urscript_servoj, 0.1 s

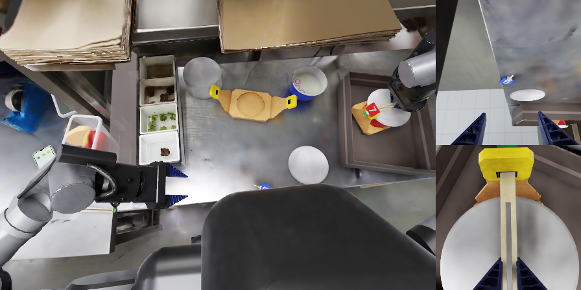R joints -88 -84 98 -63 -87 65 -7, 423 -613 169, 12 -48 -87, -97 -23 -1, 15. L joints -7 81 -3 -138 110 63 -41, 216 122 205, -3 -64 -77, 100 -5 0, 53. Camera 136 33 819, 30 -3 -95, -11 -99 0
servoj([-1.5290, -1.4601, 1.7103, -1.1075, -1.5200, 1.1264, -0.1165]) # right
rq_move(219) # right
servoj([-0.1245, 1.4104, -0.0553, -2.4167, 1.9171, 1.1005, -0.7209]) # left
rq_move(124) # left

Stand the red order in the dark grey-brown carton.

servoj([-1.4997, -1.3627, 1.7066, -0.9591, -1.5512, 1.1087, -0.1668]) # right
rq_move(255) # right
rq_move(121) # left
